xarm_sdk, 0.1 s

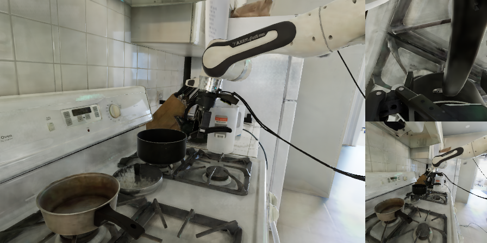R 755 -254 108, 13 10 -99, -57 82 1, 87. Camera 463 468 339, 43 -87 -23, -89 -46 7
arm.set_servo_cartesian([754.8, -254.1, 107.7, 179.5, 9.1, -145.4])
arm.set_gripper_position(850)

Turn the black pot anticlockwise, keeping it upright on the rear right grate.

arm.set_servo_cartesian([758.4, -257.2, 113.3, 180.1, 9.0, -145.2])
